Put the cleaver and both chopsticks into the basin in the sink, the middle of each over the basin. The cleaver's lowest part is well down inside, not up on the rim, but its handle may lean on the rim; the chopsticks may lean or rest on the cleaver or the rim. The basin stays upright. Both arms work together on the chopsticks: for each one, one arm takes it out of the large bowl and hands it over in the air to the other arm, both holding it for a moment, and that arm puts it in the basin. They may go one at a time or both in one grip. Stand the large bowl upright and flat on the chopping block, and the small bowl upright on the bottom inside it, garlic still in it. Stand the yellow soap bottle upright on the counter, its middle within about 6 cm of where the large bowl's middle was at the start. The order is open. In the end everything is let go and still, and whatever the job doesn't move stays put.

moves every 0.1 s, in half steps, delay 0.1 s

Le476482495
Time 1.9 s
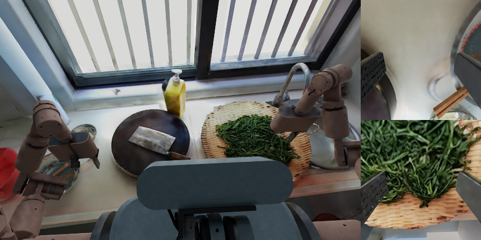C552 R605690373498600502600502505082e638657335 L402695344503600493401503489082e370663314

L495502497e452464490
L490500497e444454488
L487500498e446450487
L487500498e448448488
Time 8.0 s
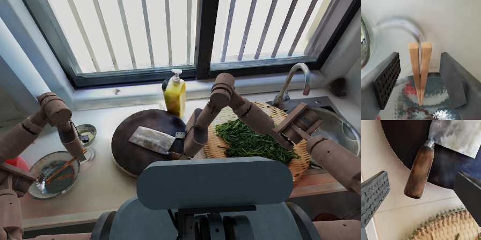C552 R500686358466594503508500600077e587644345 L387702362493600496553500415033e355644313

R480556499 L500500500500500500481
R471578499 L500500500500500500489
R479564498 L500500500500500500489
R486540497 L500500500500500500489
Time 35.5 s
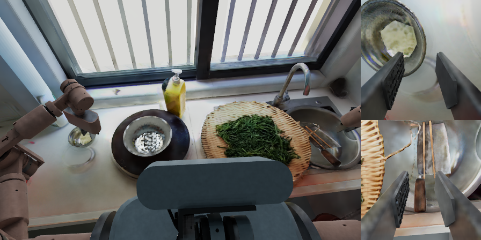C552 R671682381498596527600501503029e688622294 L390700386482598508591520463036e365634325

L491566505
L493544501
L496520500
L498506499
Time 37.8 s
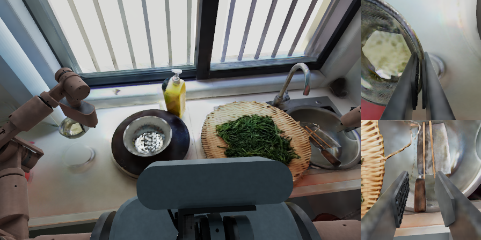C552 R671682381498596527600501503029e688622294 L391686387481598507591520463003e367626328

L564444496
L591470491
L611486488
L622494484
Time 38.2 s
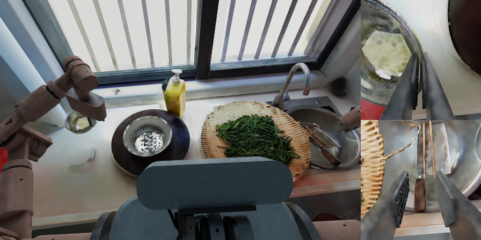C552 R671682381498596527600501503029e688622294 L406677386482598507591520464003e375620334

L622498484
L622498482
L622498482
L624498483
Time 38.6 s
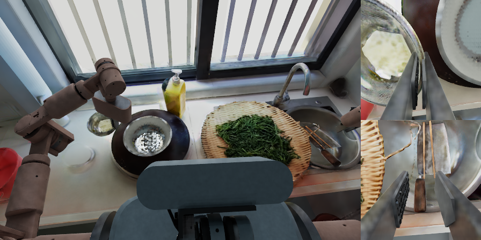C552 R671682381498596527600501503029e688622294 L431676382482598507591519464003e392619340

L624498483
L620498483
L615498483e606490501
L598498486
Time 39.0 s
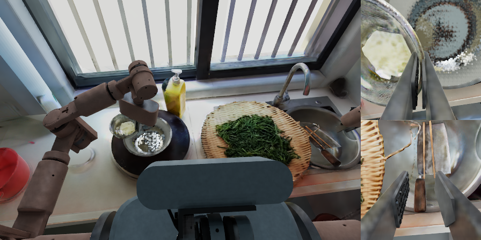C552 R671682381498596527600501503029e688622294 L456676378481598507591520463003e412617342

L581498489
L553498492
L532500494
L514500498
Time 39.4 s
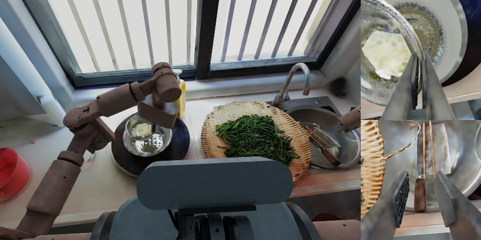C552 R671682381498596527600501503029e688622294 L471676376482598507591519462003e426615342

L504498500e503486499
Le500488500
hold
hold
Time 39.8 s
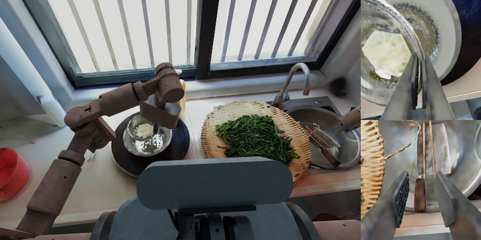C552 R671682381498596527600501503029e688622294 L472676375482598507590519462003e427614341

hold
hold
hold
L500514500
L502528501
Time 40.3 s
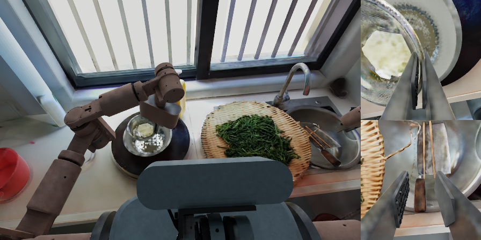C552 R671682381498596527600501503029e688622294 L472676376482598508590520462003e427615341

L501552503
L499574502
L498580499
L498576499e495532497
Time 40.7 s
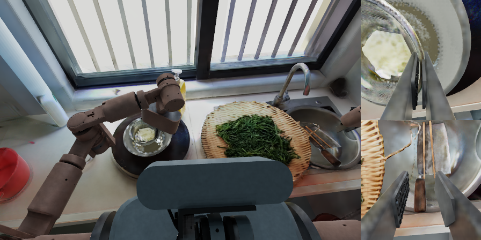C552 R671682381498596527600501503029e688622294 L473687376482598508590520462003e426621341

L498556499e496516498
L498534499
L500516500
L500504500
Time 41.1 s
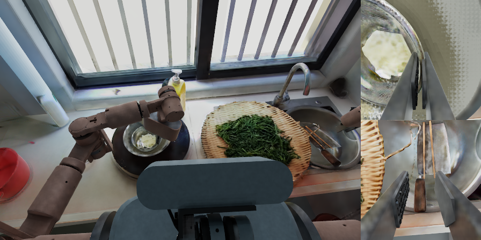C552 R671682381498596527600501503029e688622294 L473697376482598507590520462003e425625341

hold
hold
L499500502500500500528
L500500500500500500528
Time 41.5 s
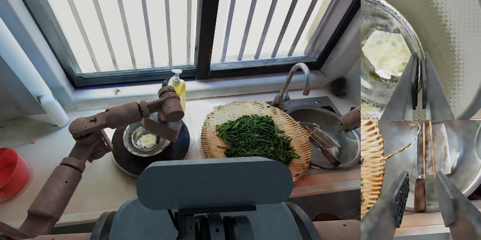C552 R671682381498596527600501503029e688622294 L473697376482598508590520462011e425625341

L500500500500500500510
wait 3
L501488498
L504474497
L511446496
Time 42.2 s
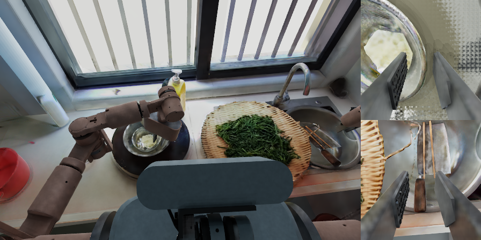C552 R671682381498596527600501503029e688622294 L472697376482598507590520462029e425624341

L513420495
L517402506506502496500
L519394516512504490500
L515406537522506482500e455440505
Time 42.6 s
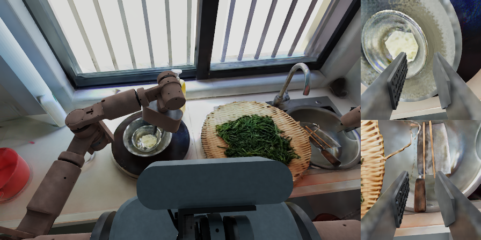C552 R671682381498596527600501503029e688622294 L475680377484598510591519462029e425615342

L509420554530510475500e428458505
L500440567535510470500
L500454573538510468500
L498458577540512468500
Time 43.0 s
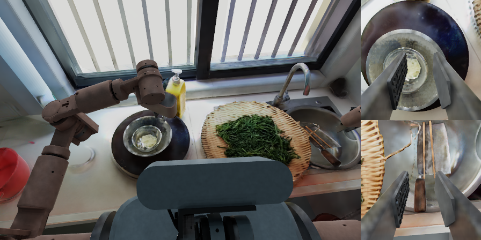C552 R671682381498596527600501503029e688622294 L478664388504594533590511459029e412609342

L499462575542512469500
L496464576542510469500
L497462574542510469500
L495464573542510469500
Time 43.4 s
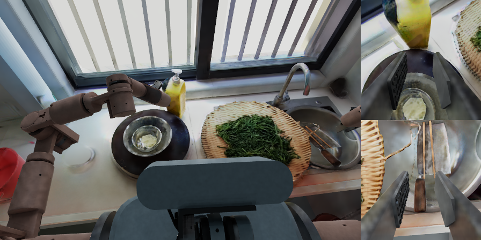C552 R671682381498596527600501503029e688622294 L479655404529576559588503453029e393620340

L495466573541510471500
L505486567536506477500e468594469
L515504561530504479500e494594472
L515516541518504486500
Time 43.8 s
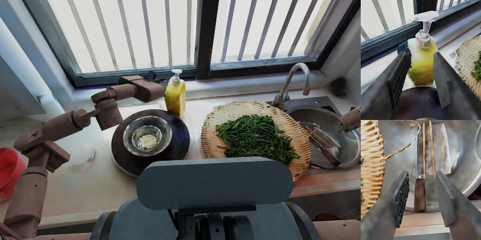C552 R671682381498596527600501503029e688622294 L480648420546548575585501448029e382636334

L511516523510502494500
L505510512
L503502504
hold
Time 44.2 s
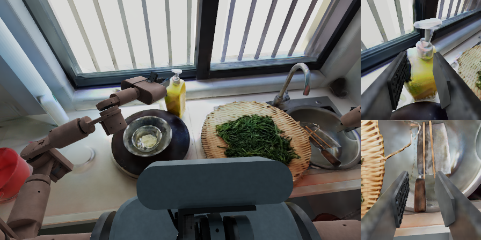C552 R671682381498596527600501503029e688622294 L481650425549540578585501447029e383644332

hold
hold
L507504508500500500534
L515510519500500500534
L530522539500500500509
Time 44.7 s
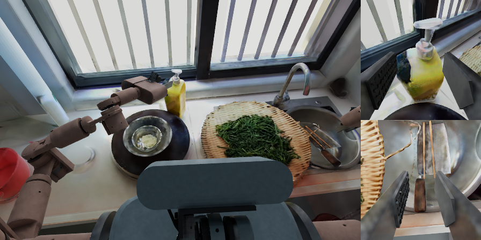C552 R671682381498596527600501503029e688622294 L482651426549540578585500447058e384644332

L541530553
L544532555
L545530553
L532520538
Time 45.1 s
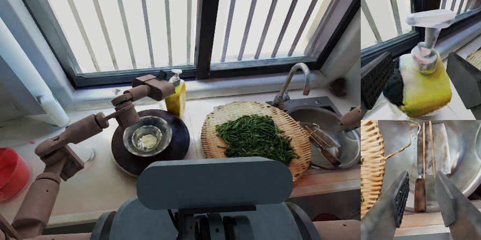C552 R671682381498596527600501503029e688622294 L490657437548540578585500447063e393645335

L522512524
L510506512
L504500502
hold
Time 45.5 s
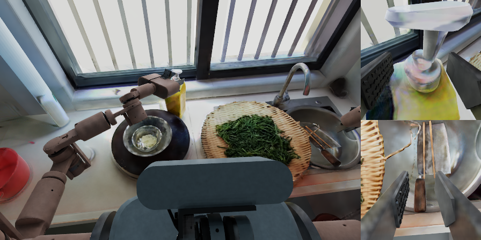C552 R671682381498596527600501503029e688622294 L494660441549540578585500447063e398644336

hold
L500500500500500500460
L500500500500500500460
L500500500500500500462
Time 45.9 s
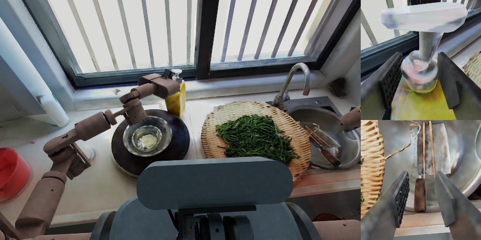C552 R671682381498596527600501503029e688622294 L494659441549540577585499447037e399644336

L500500500500500500465
L500500500500500500466
L500502500500500500466
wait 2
L502490505
L505482512
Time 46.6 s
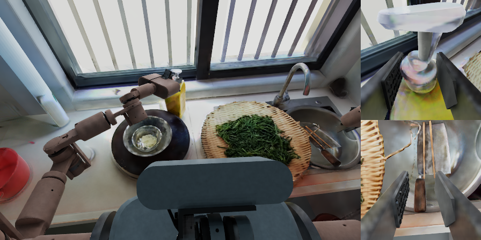C552 R671682381498596527600501503029e688622294 L494659441549540577584500447036e399643336

L511456519
L513434524
L509406518
L505392507
